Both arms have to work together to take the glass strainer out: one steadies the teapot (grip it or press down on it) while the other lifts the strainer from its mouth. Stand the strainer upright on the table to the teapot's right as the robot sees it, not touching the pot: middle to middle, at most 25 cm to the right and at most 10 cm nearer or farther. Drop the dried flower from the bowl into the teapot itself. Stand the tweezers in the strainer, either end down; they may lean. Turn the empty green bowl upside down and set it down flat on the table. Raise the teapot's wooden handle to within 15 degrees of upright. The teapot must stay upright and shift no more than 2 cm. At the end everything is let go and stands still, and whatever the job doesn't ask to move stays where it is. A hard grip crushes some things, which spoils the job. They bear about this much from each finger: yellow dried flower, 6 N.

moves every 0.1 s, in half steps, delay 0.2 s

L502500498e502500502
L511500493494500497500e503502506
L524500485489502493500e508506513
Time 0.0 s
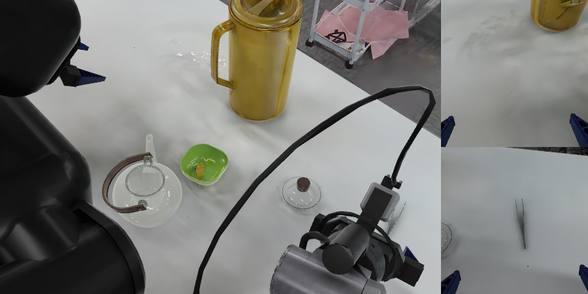C551 R560696369545558568584498446104e493667271 L433695470572558538546500411103e334669405

L537502477483502492500e512508520
L546502470477502489500e517508528
L557500461473504488500e520510533
L562500456469504488500e523510537
L567498446465504487500e527510542
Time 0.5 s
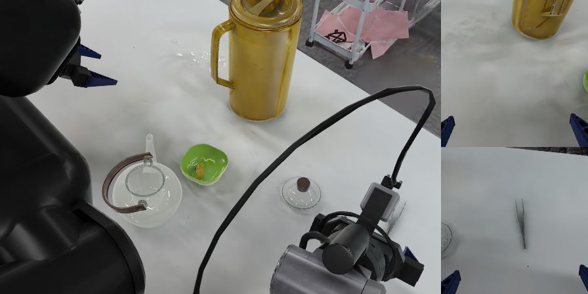C551 R560696369545558568584498446104e493667271 L443695463578557527545481413103e337671410

L568500438461504491500e531508544
L569498430458506495500e536508549
L566496426456508496500e540504552
L563496421456506500500e542502552
L557498421455506504500e543498554
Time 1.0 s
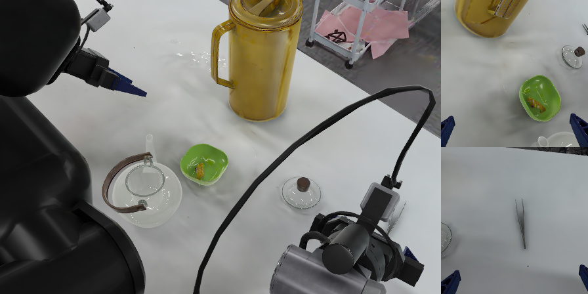C551 R560696369545558568584498446104e493667271 L459695449583556506539450423103e345673420

L549498416455506508500e547494555
L539502418454506516500e549488555
L533504420457506521500e551484557
L524506426460502525500e551480555
L513508429462500529500e550476551
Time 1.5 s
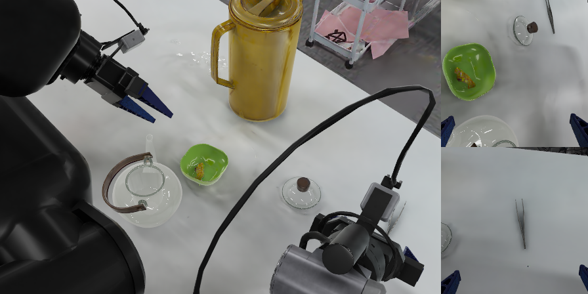C551 R560696369545558568584498446104e493667271 L471694427578559478542425449103e356671434

L504512436465498534500e550470549
L497514445469496538500e548466547
L492516455473494539500e547464542
L486518466478490542500e543462540
L481520473482486544500e542458536
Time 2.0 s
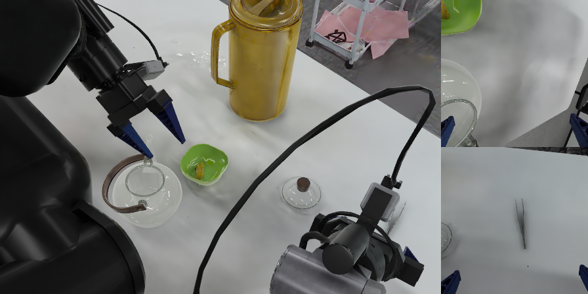C551 R560696369545558568584498446104e493667271 L473697409558570457568430479103e370663447

L478518483486484543500e538456533
L475518493489482541500e535456529
L476516501491480541500e531456524
L475514507495478540500e531458522
L476512511497478536500e526458519
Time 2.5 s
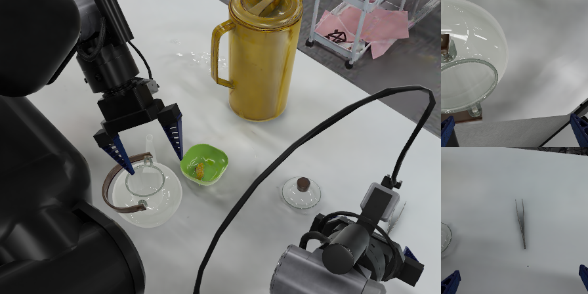C551 R560696369545558568584498446104e493667271 L467701405535581454592461500103e379653455

L476510515500478534500e522460515
L479510520500478530500e521464513
L482506518501480526500e517466510
L484506518503482525500e513470508
L486502516504484519500e511474507
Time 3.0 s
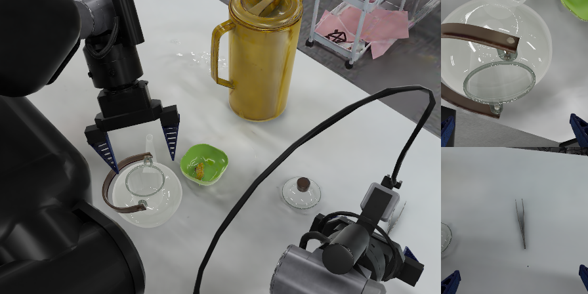C551 R560696369545558568584498446104e493667271 L462704408520588457597486519103e384644459

L488502515502486514500e505480505
L491502511501490510500e504486502
L495500507501494506500e504492502
L498500504e502496500
hold
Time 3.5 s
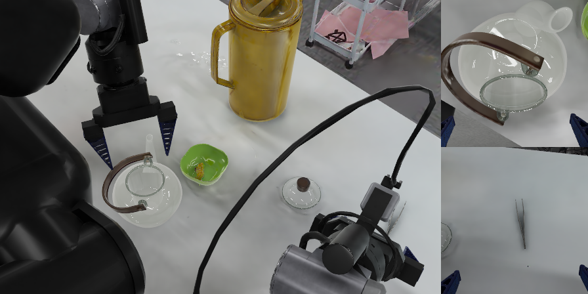C551 R560696369545558568584498446104e493667271 L459704411513591461595500531103e386639460

hold
hold
hold
R496494501500500500460 L500504502492504499463
R494486503500500500460 L499508504482506498463
R489476507500500500460 L503514506472504494475
